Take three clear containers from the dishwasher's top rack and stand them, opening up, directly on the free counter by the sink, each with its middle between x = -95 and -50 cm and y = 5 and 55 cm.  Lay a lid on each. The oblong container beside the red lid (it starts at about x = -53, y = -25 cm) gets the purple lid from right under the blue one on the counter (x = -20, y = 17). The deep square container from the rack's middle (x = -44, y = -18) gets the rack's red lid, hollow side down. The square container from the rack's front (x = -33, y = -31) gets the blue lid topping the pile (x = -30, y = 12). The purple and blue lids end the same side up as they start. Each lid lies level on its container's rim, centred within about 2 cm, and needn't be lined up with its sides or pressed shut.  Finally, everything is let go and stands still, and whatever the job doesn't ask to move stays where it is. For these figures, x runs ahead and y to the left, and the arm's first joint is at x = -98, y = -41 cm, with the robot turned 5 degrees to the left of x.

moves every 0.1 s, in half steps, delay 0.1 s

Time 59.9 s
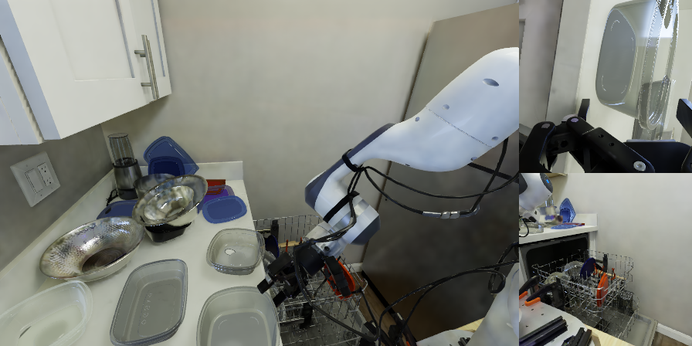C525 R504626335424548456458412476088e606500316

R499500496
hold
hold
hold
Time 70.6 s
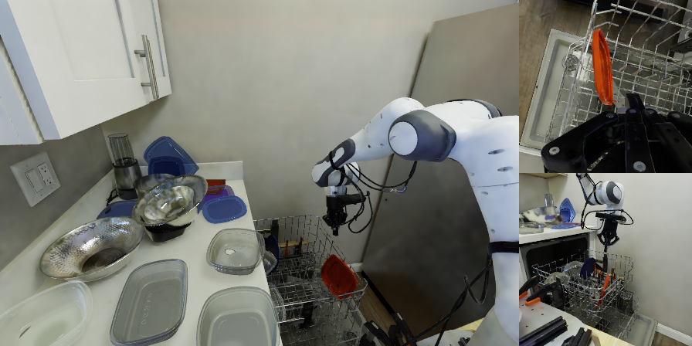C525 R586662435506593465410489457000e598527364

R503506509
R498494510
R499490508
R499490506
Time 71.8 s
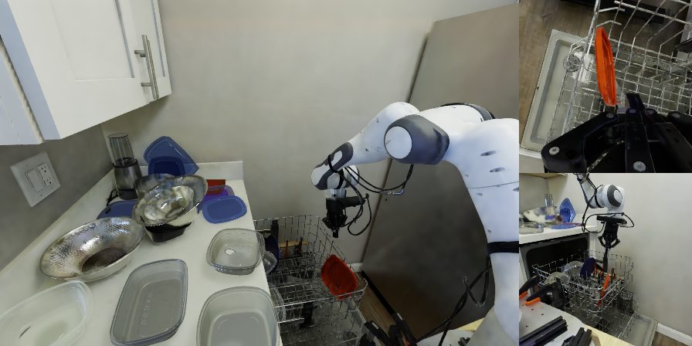C525 R587664436506593464410490457000e597529365

hold
R505512505498498502540
R509526510495496505540
R513554518492490511537
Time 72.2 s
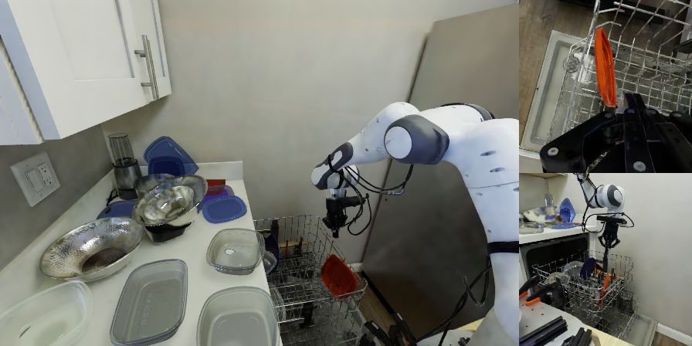C525 R587664436506593464410489457007e597530366

R518580527489484516528
R519602534486482520520
R518616538484480522511
R512616526486482520500
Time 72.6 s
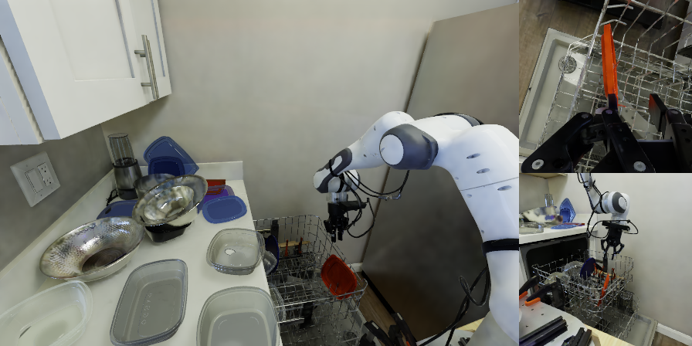C525 R591673438503591459413482454039e599537372

R504614513491486517500
R494598497496490511500
R490580488499492508500
R487562492503494507500
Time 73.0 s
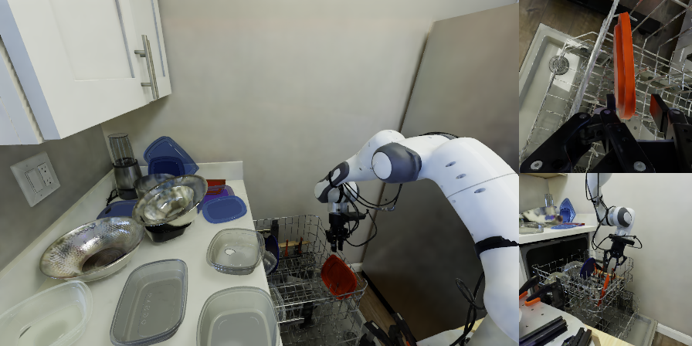C525 R593688438500589453417474451040e601549379

R489550496505494507500
R492536501505496505500
R493528503505496505500
R495522505505496505500
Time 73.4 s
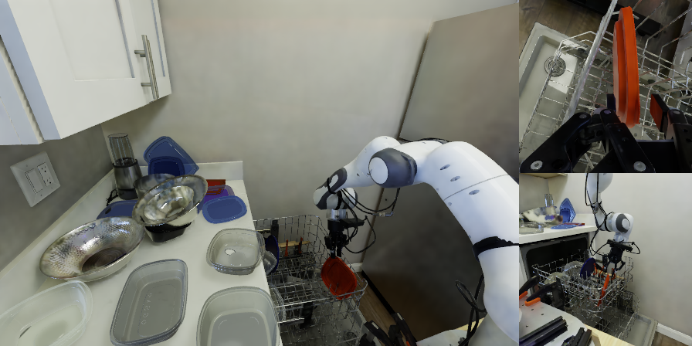C525 R592694435500588453417473451040e601553380

R495516507505496505500
R495514507505496505500
R494514509505496505500
R494514509505496505500
R494514509505496505500
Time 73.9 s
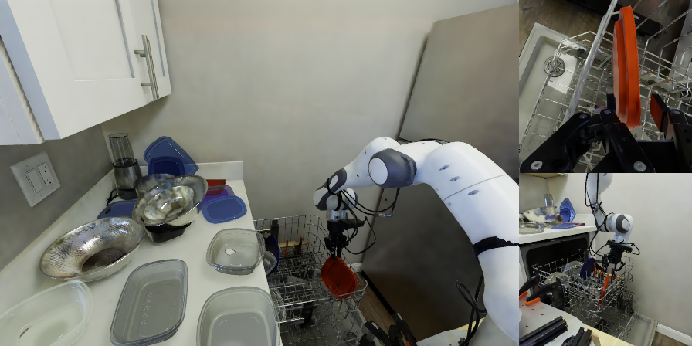C525 R592695435500588453417473450040e601553380

R497512506506498503500
R497510504
R500504500
hold
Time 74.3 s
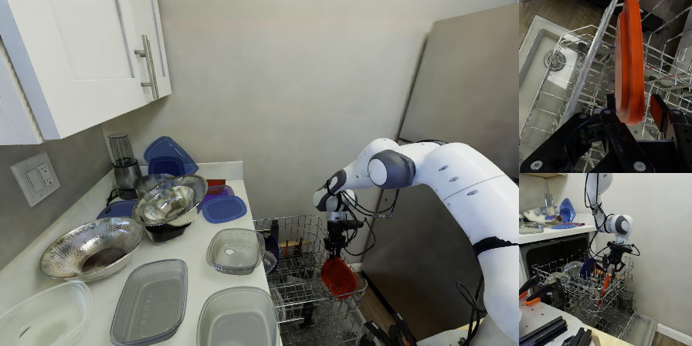C525 R592697436499589455418473449040e601554380

hold
R501498496
R501498496
R501496496
R501496496
R500496498
R500496498
R500496498
R500496498
R500494498
R500494500
R500496500
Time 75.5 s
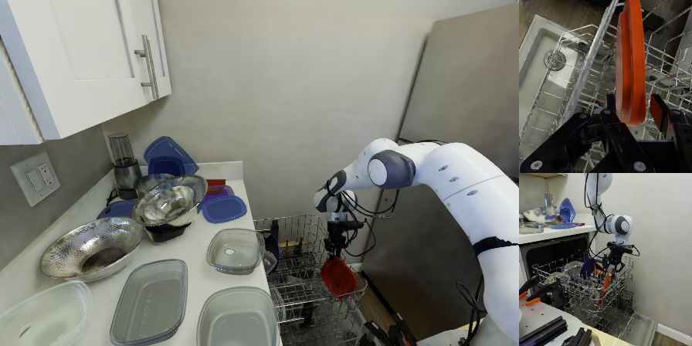C525 R592697436499589455418473449040e601554380

hold
hold
hold
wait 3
R500500500500500500460
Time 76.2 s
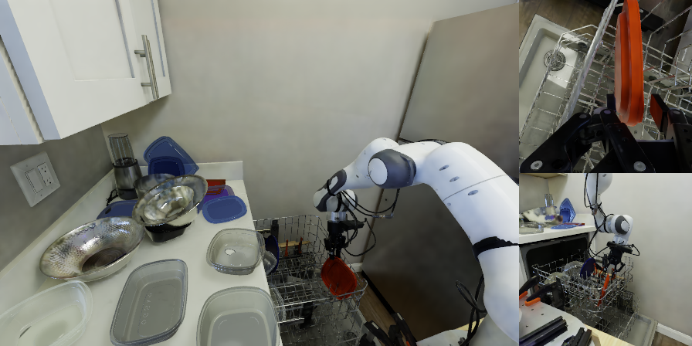C525 R592697436499589455418473449040e601553380

R500500500500500500460
R500500500500500500463
R500500500500500500472
R500500500500500500481
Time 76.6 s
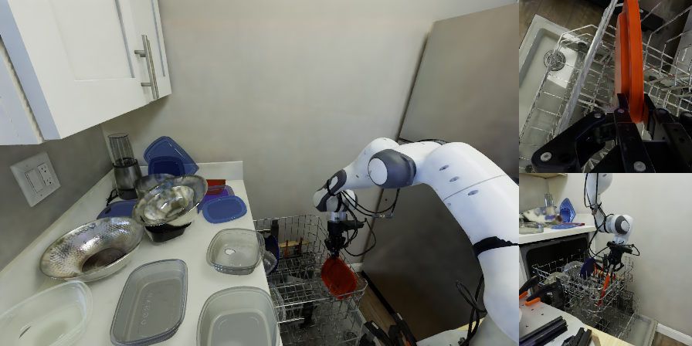C525 R592697436499589455418473449015e601553380

R500500500500500500488
R500500500500500500488
R500500500500500500488
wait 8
R502494500
R504488503
R506482503
R506478503
R508472503
